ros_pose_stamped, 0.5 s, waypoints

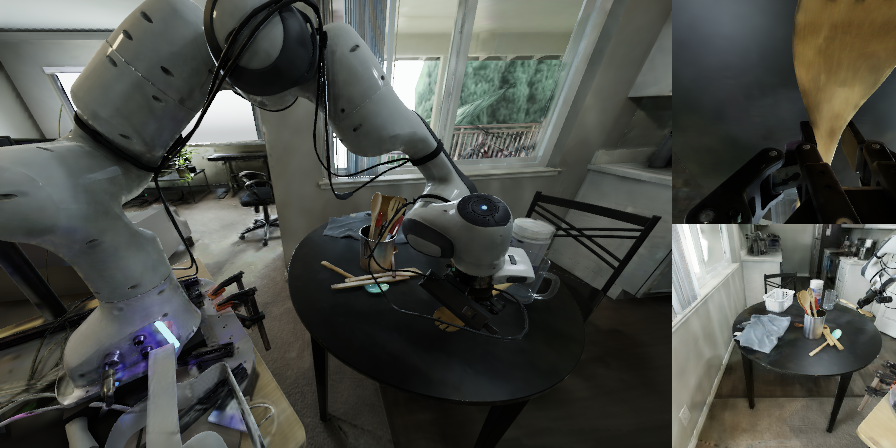R 590 -418 132, 43 0 -90, 19 98 9, 26. Camera 72 -497 579, 59 67 -46, 74 -67 -3
pose: {position: {x: 0.5902, y: -0.4185, z: 0.1318}, orientation: {x: 0.104, y: 0.970, z: 0.021, w: 0.221}}
gripper: {position: 0.0256}

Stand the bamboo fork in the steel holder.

pose: {position: {x: 0.6002, y: -0.3173, z: 0.2262}, orientation: {x: 0.426, y: 0.868, z: 0.174, w: 0.189}}
gripper: {position: 0.0000}
